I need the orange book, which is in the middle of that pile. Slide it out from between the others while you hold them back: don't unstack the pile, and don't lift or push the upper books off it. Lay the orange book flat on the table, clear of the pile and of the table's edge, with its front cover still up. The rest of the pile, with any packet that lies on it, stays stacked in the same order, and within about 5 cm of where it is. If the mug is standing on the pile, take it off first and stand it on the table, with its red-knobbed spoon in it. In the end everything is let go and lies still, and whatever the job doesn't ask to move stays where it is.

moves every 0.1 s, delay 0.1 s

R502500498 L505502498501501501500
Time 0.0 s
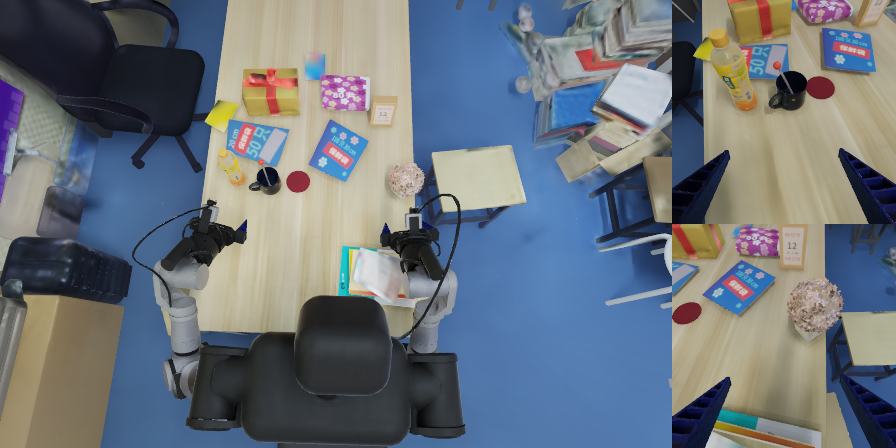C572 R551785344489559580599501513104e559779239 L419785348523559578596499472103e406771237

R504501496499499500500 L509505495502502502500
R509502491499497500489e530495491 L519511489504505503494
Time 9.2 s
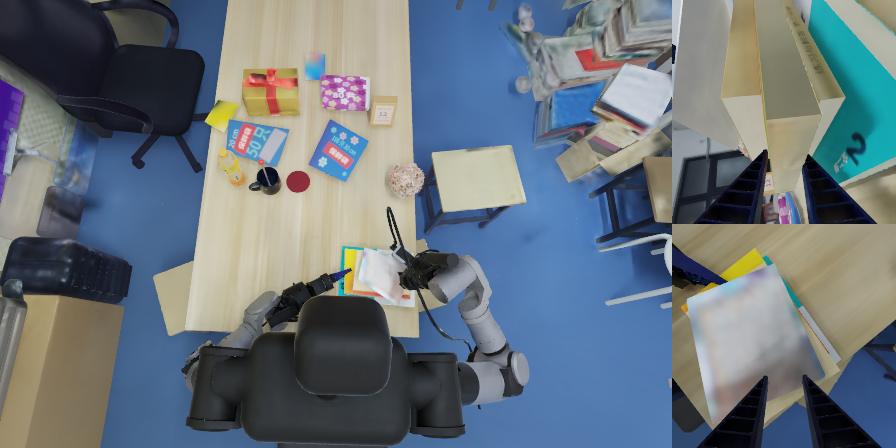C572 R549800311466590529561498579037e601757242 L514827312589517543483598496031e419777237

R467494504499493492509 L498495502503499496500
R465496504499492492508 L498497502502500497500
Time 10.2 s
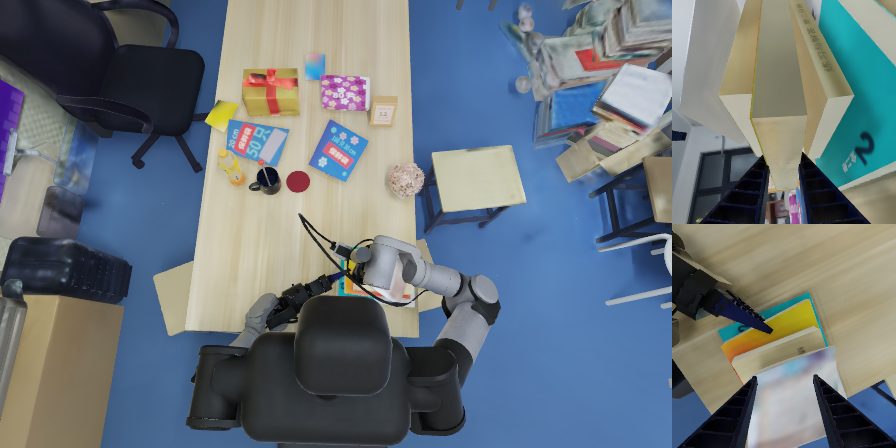C572 R519798312485597519542489590055e582748282 L513825313589510544489599501026e424779233

R479507503498494492500
R491515503499494491500e483484519
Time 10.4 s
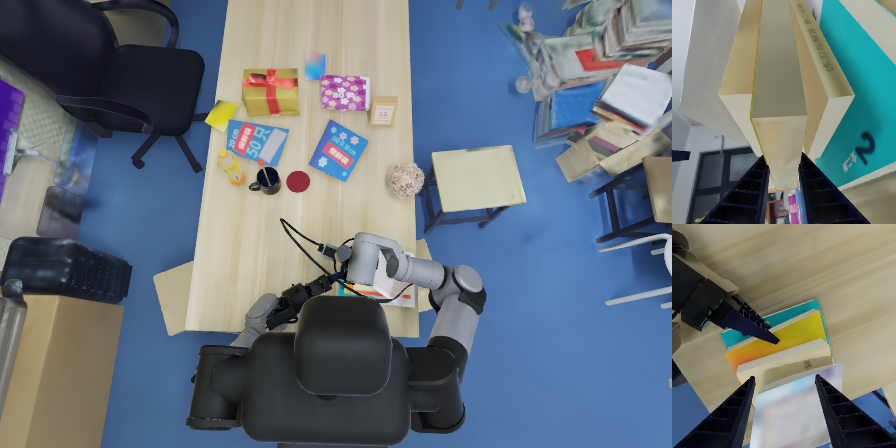C572 R513800312490598516536489593058e575747287 L513825313589510544489599501026e424779233

R493524503498491489500e481482519
R497516502498494492500
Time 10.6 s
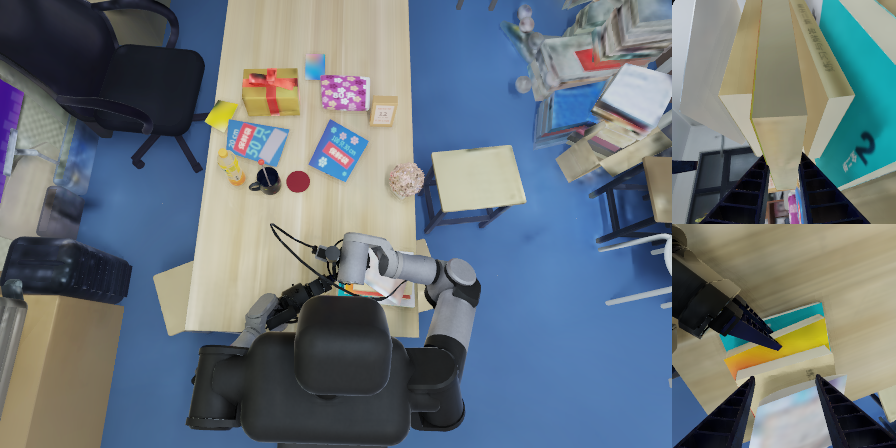C572 R511804313496599514530487595059e571745290 L513825313589510544489599501026e425779233

R500514501498496493500
R501517501499494493500e489490509
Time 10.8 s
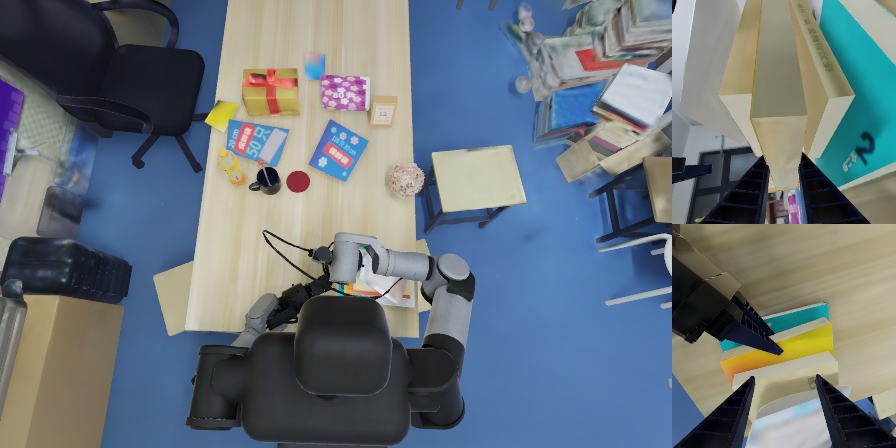C572 R510807313501599513526487596059e567743292 L513825313589510544489599501026e425779233

R502517501499495493500e490486510
R504508502500498495500
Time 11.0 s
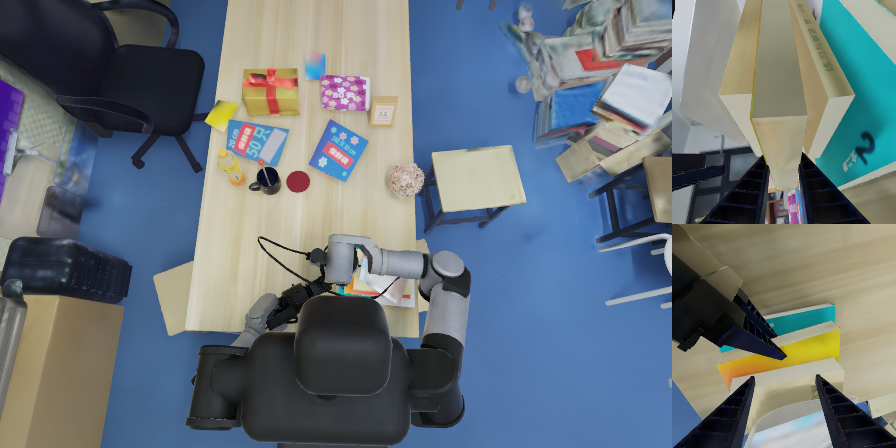C572 R510811312505599512521487597059e565741293 L513825313589510544489599501026e425779233

R502507501500498497500
R502508501499497497500e494488507
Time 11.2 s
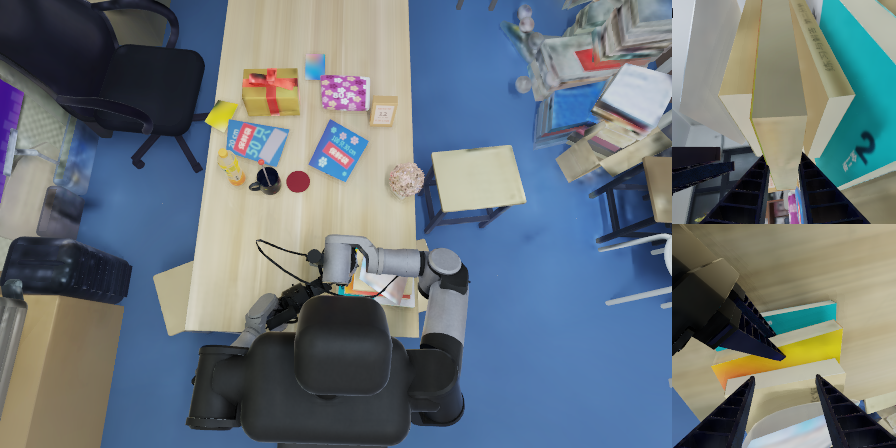C572 R511813313508599512519487597059e564740295 L513825313589510544489599501026e425779233

R502508501499497497500e494485508
R504505504500498496500
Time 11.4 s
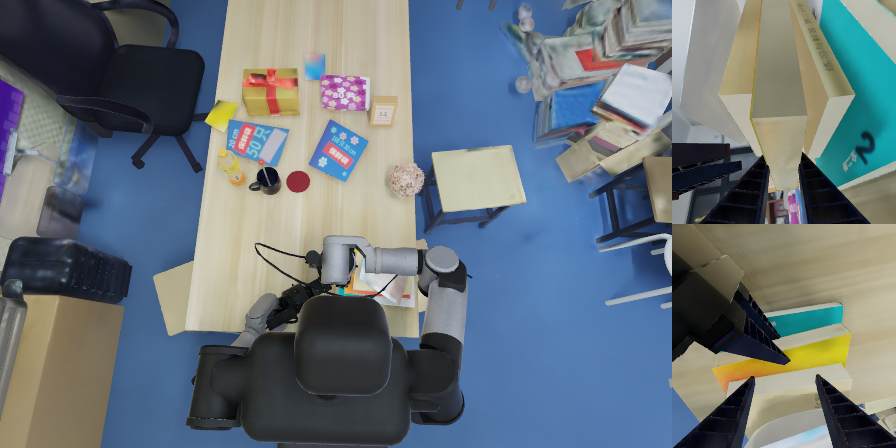C572 R511815312509599511516488598059e563738296 L513825313589510544489599501026e425779233

R503505502500498497500
R501504501
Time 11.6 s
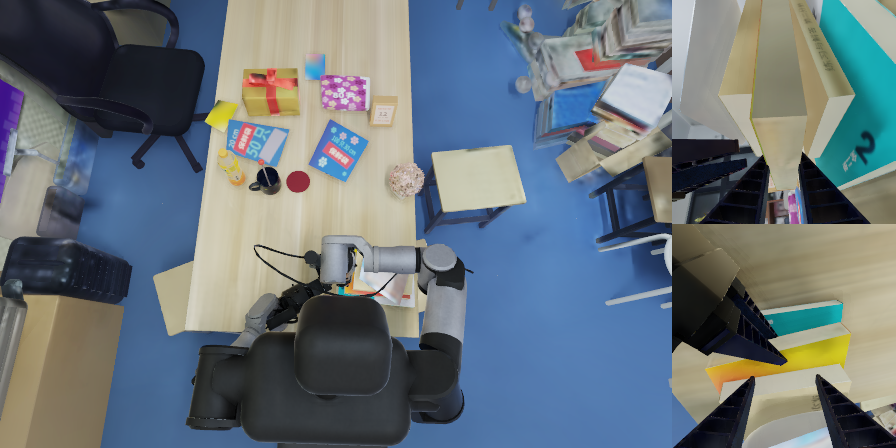C572 R512816313511599511515488598059e562737296 L513825313589510544489599501026e425779233

R501504501500499498500e495488506 Le505501499
R501505501500498498500e493486507 Le505501498
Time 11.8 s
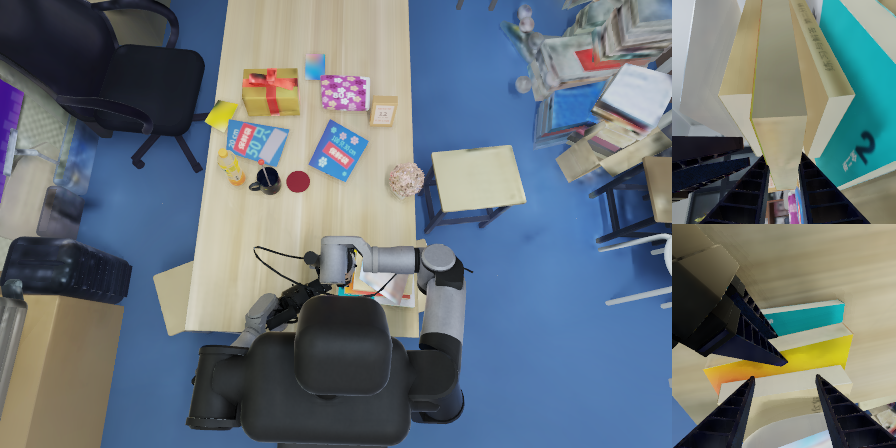C572 R512817312512599510514488598059e561736297 L513825313589510544489599501026e425779232

R502503504501498497500
R502502501
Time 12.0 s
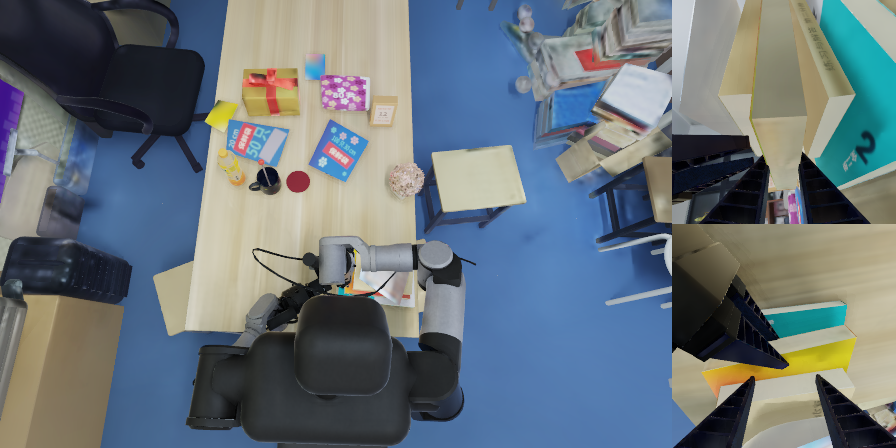C572 R512818313514598511512487598059e560734298 L513825313589510544489599501026e426779232

hold
hold
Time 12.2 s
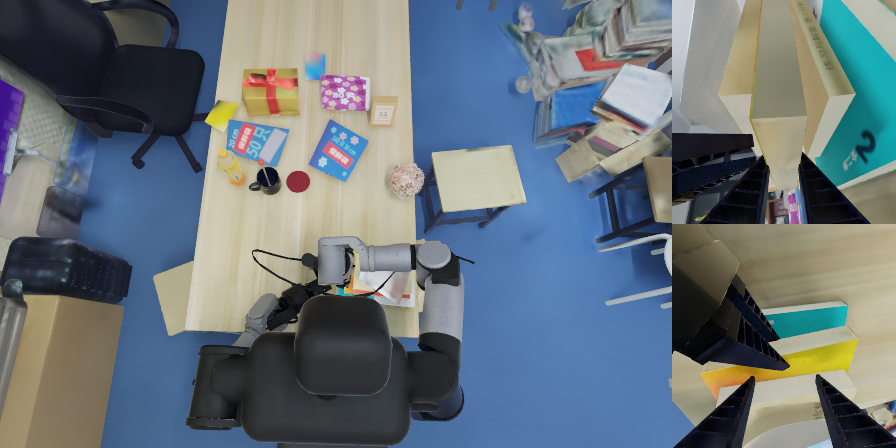C572 R512819313514598511512487598059e559734298 L513825313589510545489599501026e425779232

hold
hold
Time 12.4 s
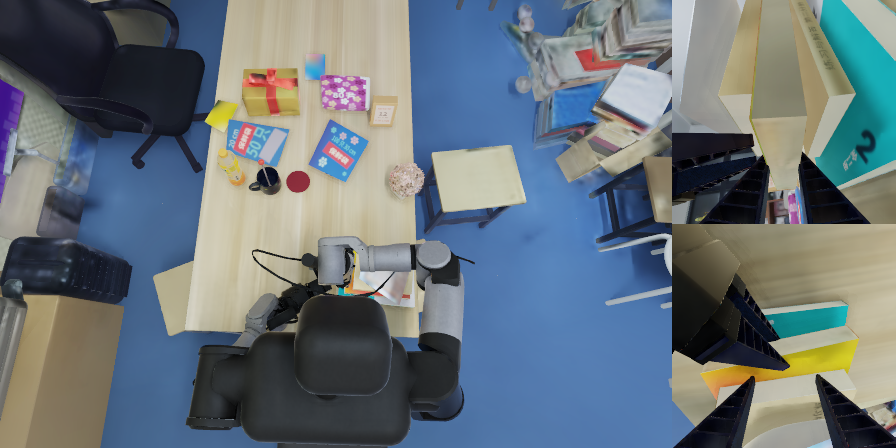C572 R512819313514598511512487598059e559734298 L513825313589510544489599501026e426779232

hold
hold
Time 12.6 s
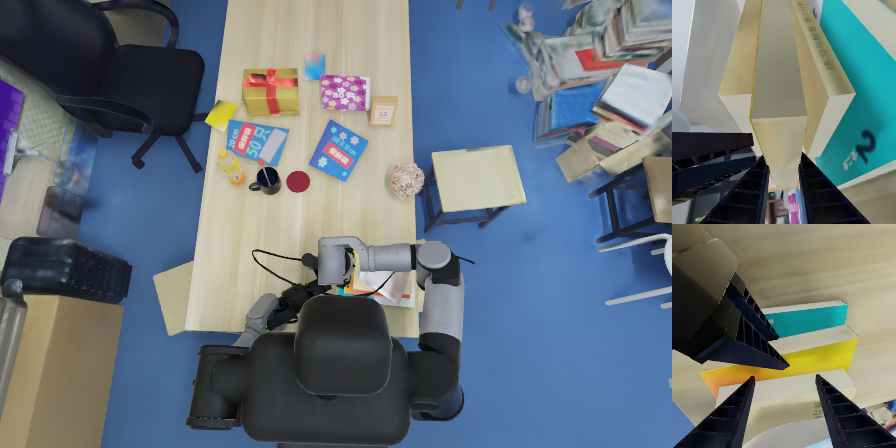C572 R512818313515598511512487598059e559734298 L513825313589510544489599501026e426779232

hold
L498500500
R500500500499500500500 L495500501
R500502500497500501500 L483501502
R499503500495500501500 L473501503
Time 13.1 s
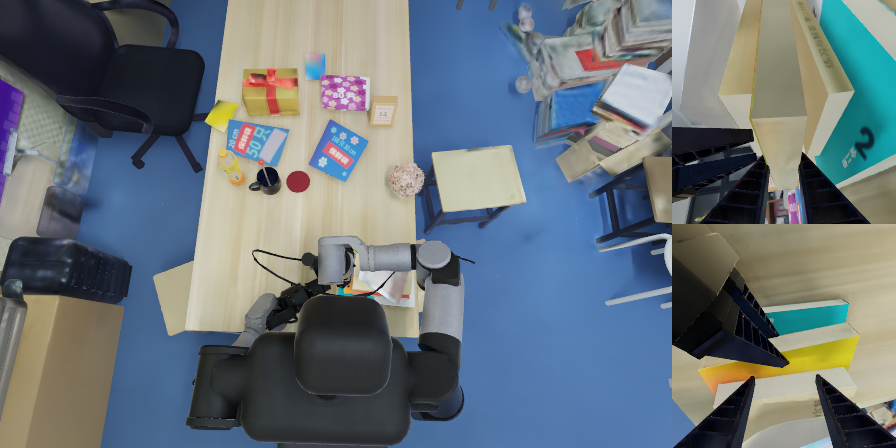C572 R512819313515598510511488599059e559733298 L512825313589510544489599501026e425779232

R499503500496501501500e498493503 L466501505
R500504500e498493503 L463501505
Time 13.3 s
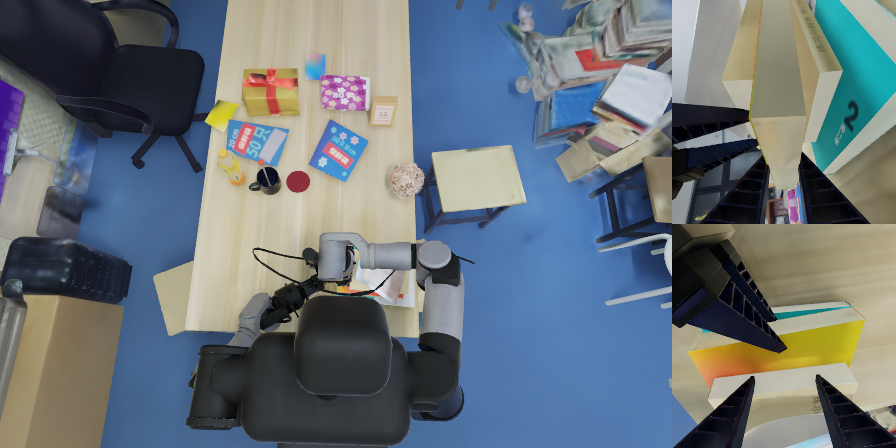C572 R512819313514599507511492599059e559733298 L506825313589509544489599501026e422778232

R501503501 L464501505
R501503500 L465502505
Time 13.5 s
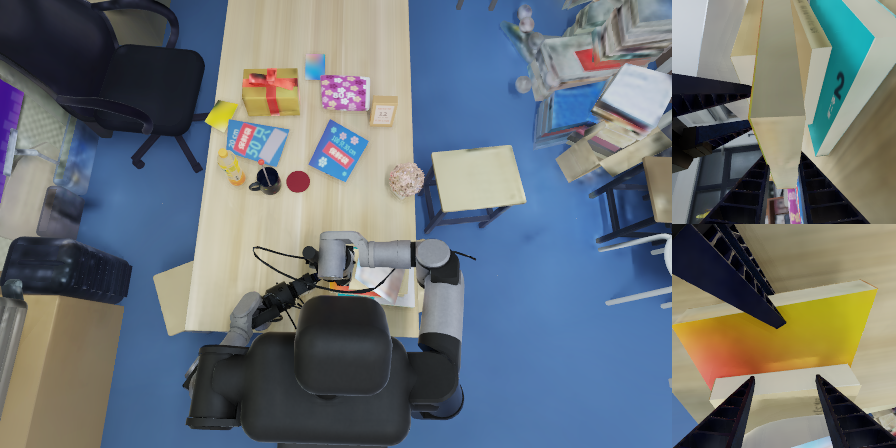C572 R512820313514599506512492599059e558732299 L499824314589509544489599501026e418777232

R500503500 L464502505
R500504499 L462502506
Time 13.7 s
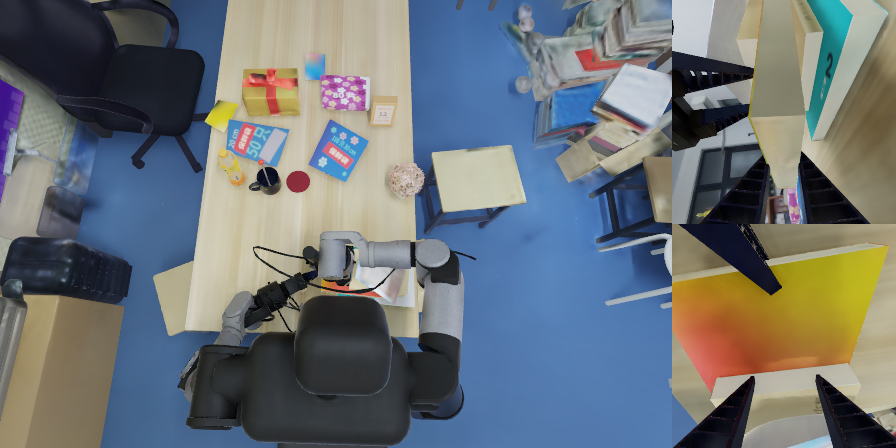C572 R512820313514599506512492599059e558732299 L492824314589509544489599501026e415776232

R500503499 L475502505
R501503499 L475502505
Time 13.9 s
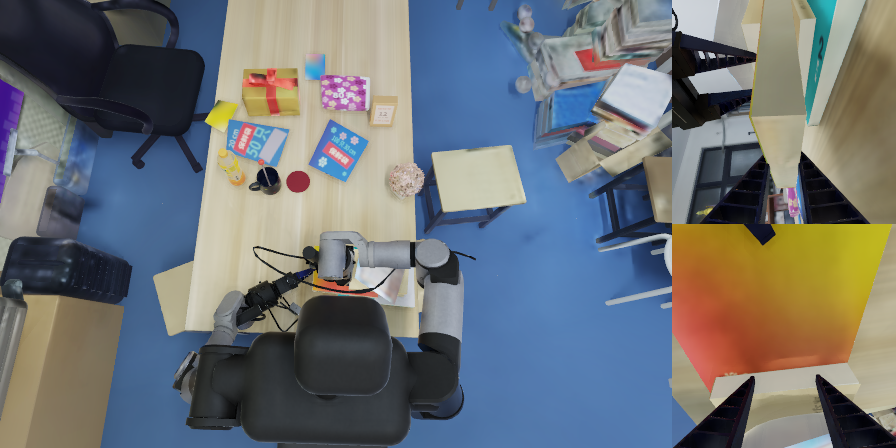C572 R512820313514599506512492599059e558732299 L485824315589509544490599501026e413775233

R500504499 L467502505
R500505499 L461502506
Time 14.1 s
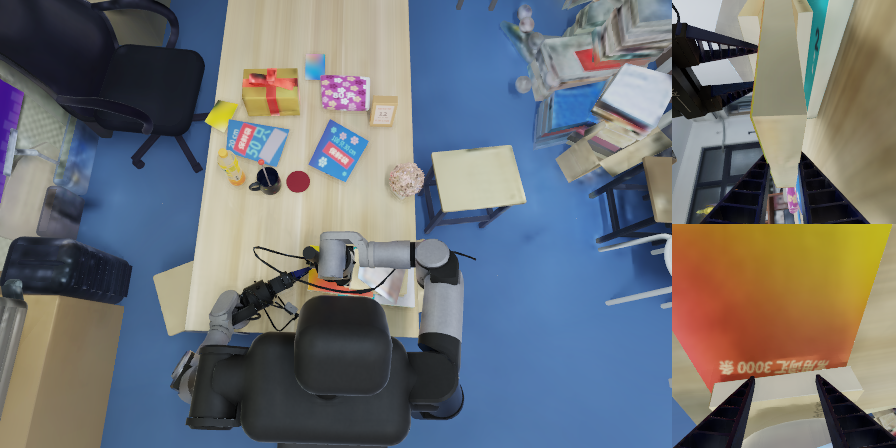C572 R512821313514599506512492599059e558732298 L480824315589509544490599501026e411774233

R500503499 L476502505
R500503499 L476502505
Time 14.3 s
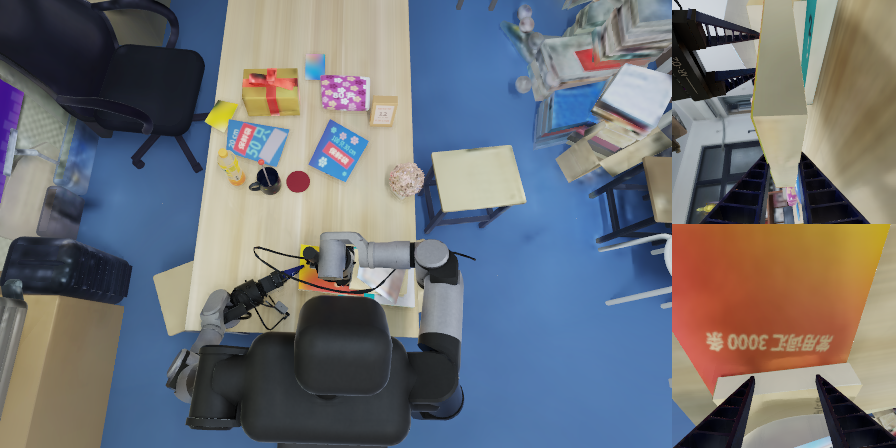C572 R512821313514599506512492599059e558732298 L474825316589509544489599500026e409773235

R499504499 L468502505501500502490e495497507
R499504499e498498501 L464503506
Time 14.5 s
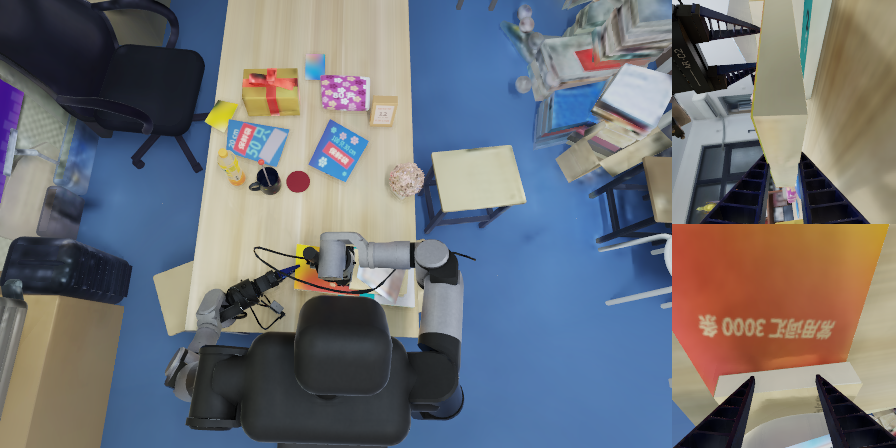C572 R512822313514599506512492599059e558733298 L469825316590509544489599501026e408772236

R500503499e499497501 L464504506500499504490
L463505506500500505490
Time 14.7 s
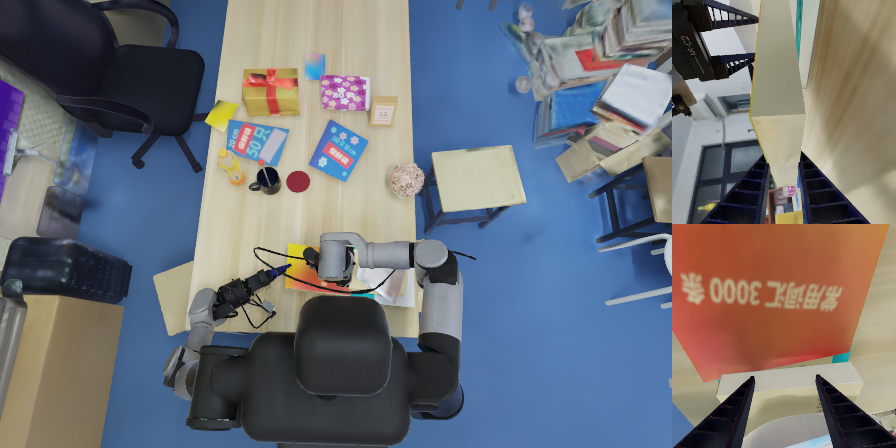C572 R512823313514599506512492599059e558732298 L461826317589511544487599501026e406771238

R499501500 L474500505501500503490
L475502505501500504490
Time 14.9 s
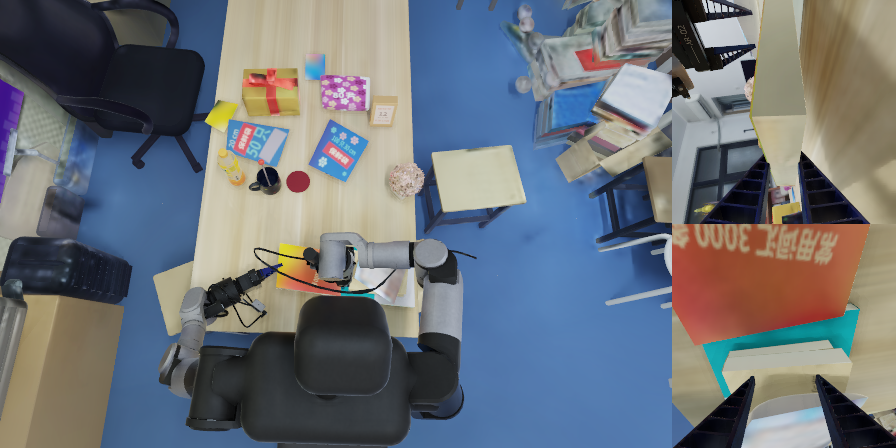C572 R512823313514599506512492599059e558732299 L454827317589514544484599501026e404770239

L474503504501500505490
L477499506502500504490
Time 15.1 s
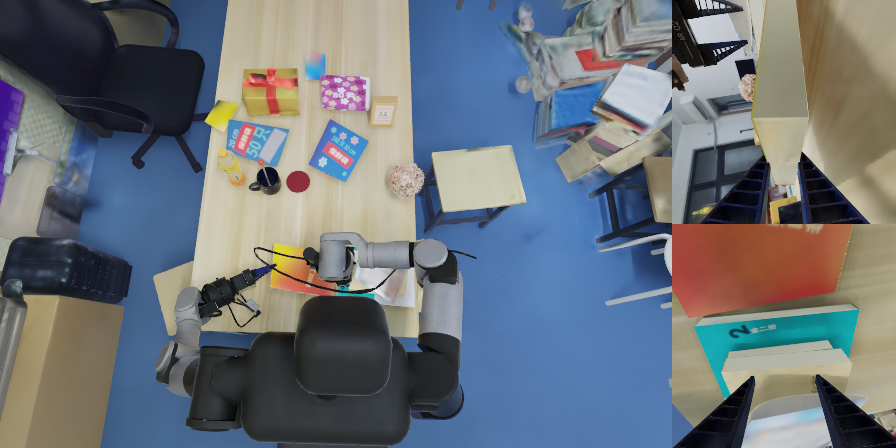C572 R512823313514599506512492599059e558732299 L449828317588518544480598500026e402769241

L482499504501500503490
L484501503
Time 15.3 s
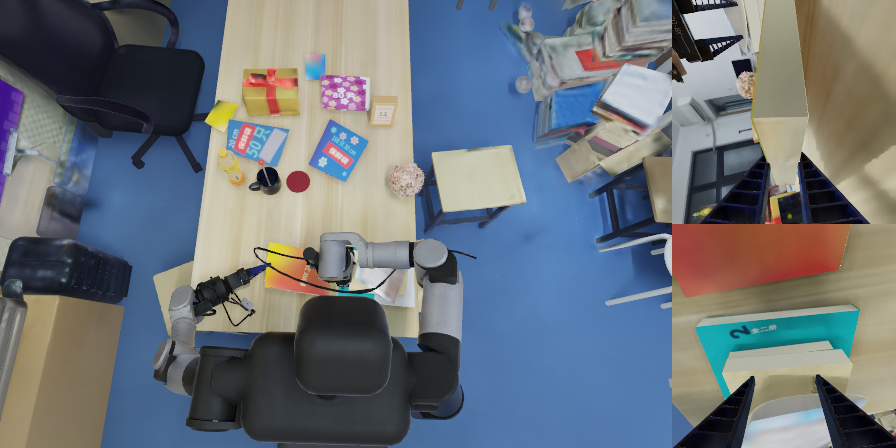C572 R512823313514599506512492599059e558732299 L445828318588520544478597501026e401768242

L487502503501500503490
L491502503
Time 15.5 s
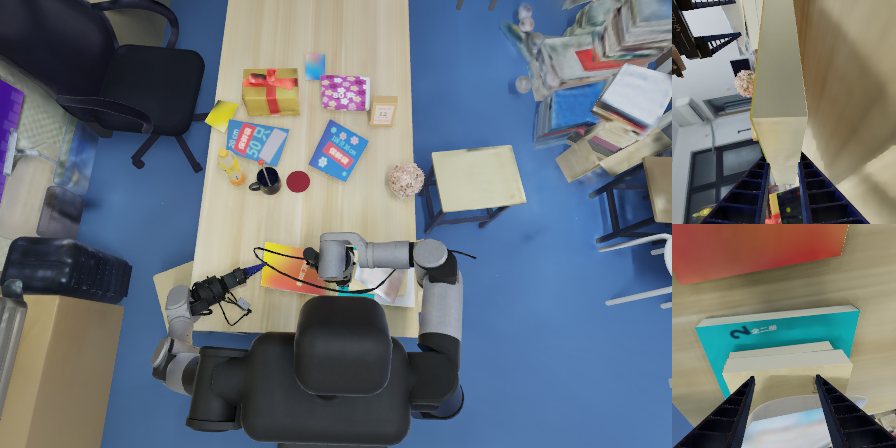C572 R512823313514599506512492599059e558732299 L442828318587520544477597501026e400767243

L494505502497499503514
L496508502493499504505
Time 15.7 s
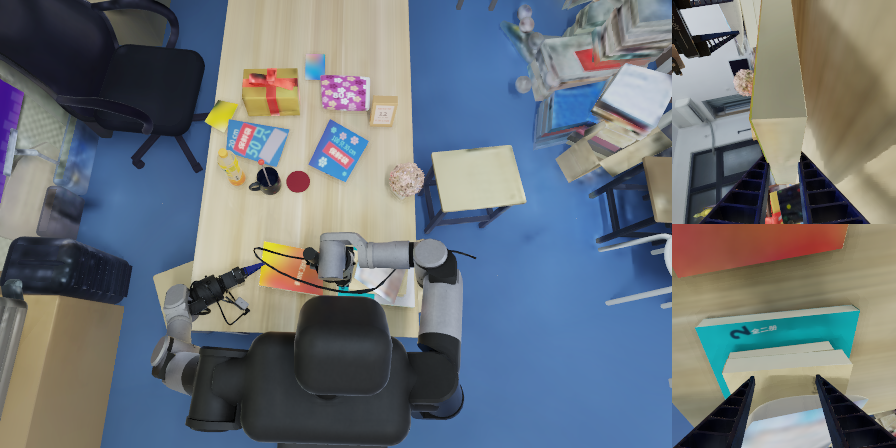C572 R512823313514599506512492599059e558732299 L441828319587522544475597501027e400767244

L498505500495500503500
L502501500497501502511
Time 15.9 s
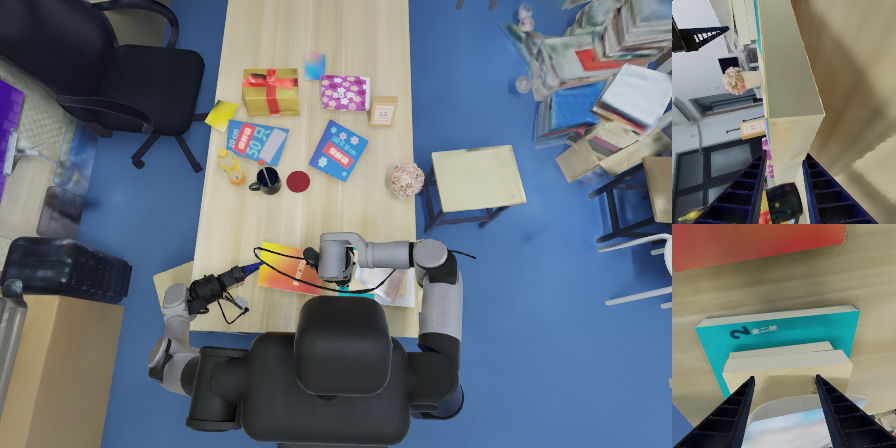C572 R512823313514599506512493599059e558732299 L440830319586527544473596496033e398766243

L503504500495500502513
L503504500494500502507
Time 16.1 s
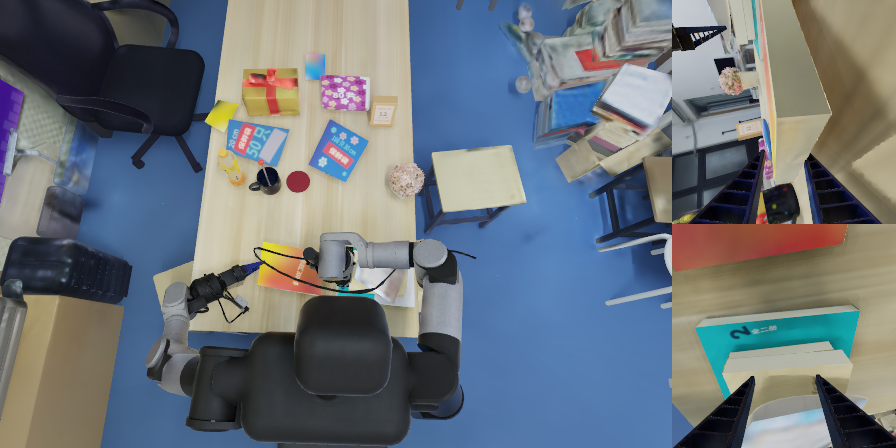C572 R512823313514599506512493599059e558732299 L440831320585529543471595492040e398765242

L503503500495500502500
L503502500497500502505
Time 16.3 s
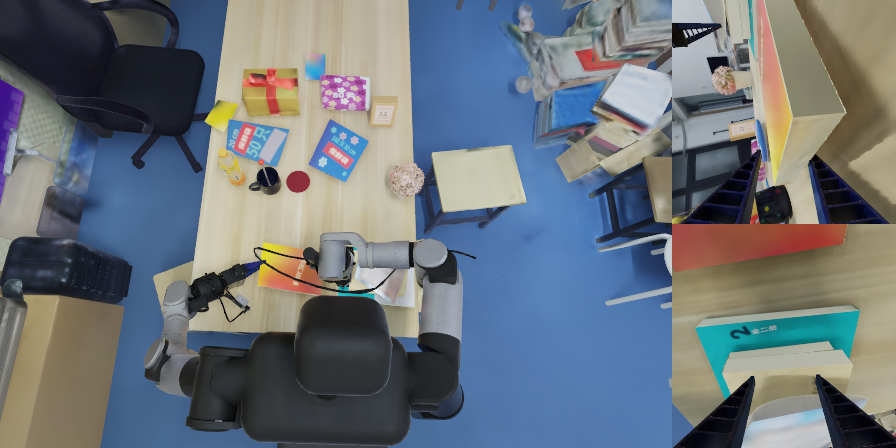C572 R512823313514599506512493599059e558732299 L440832320584532543470595488044e397764242

L503503499496500502505
L502502499
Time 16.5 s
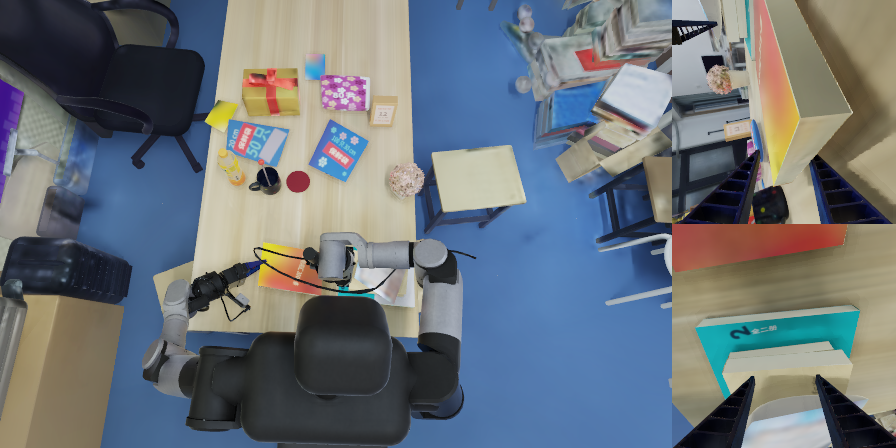C572 R512823313514599506512493599059e558732299 L440833320584535542468594485048e396764241

L502499499
L502499499
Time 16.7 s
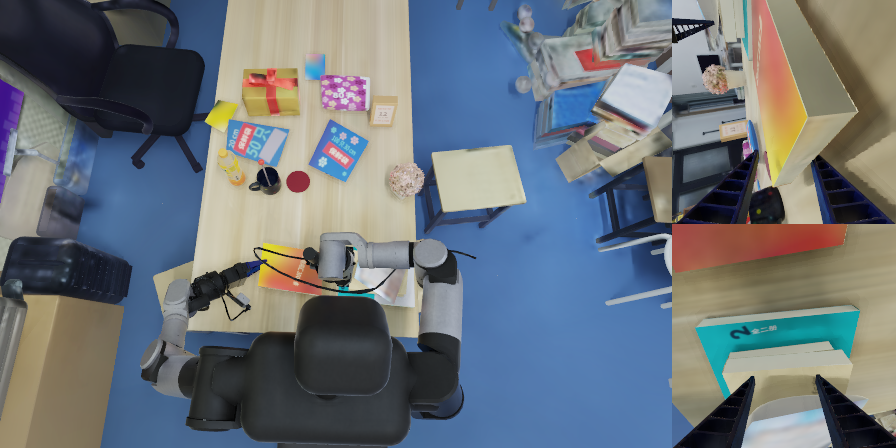C572 R512823313514599506512493599059e558732299 L440833320583536542468593484049e395764241

hold
hold
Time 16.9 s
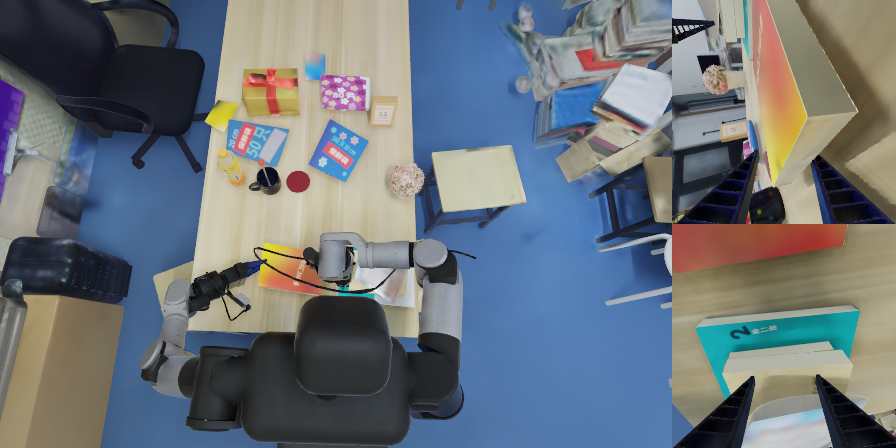C572 R512823313514599506512493599059e558732299 L441833320583536542468593484049e395763241

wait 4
R499499500 L498500499
R498498500 L495500499
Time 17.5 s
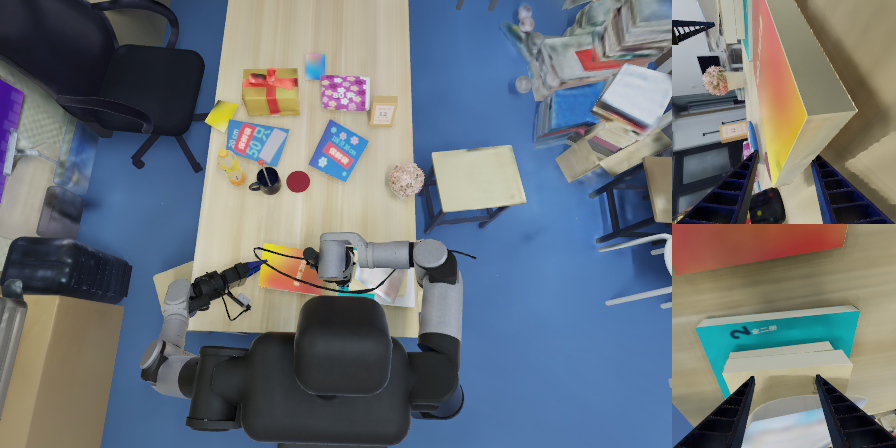C572 R512823313514599506512493599059e557732299 L441833320584536541468593484049e395763241

R496493501 L489500499
R494489501500500501500 L484500500
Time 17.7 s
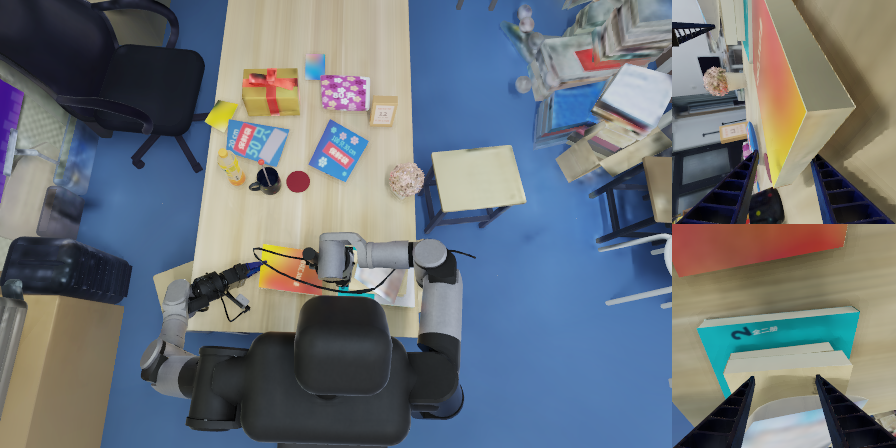C572 R511822313514599506512493599059e557732299 L440833319584536541468593483049e395763241

R492480502502503503500 L480495499
R492472501503505505500 L478489497
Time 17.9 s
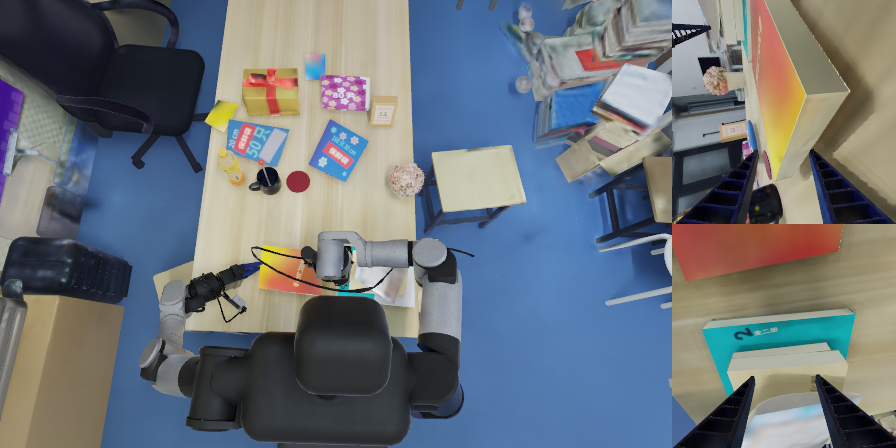C572 R510819313513599506513492599059e557730299 L437833318584536540468593484049e395763242

R492463502504506508500 L479478495
R492458502505507509500 L482469492
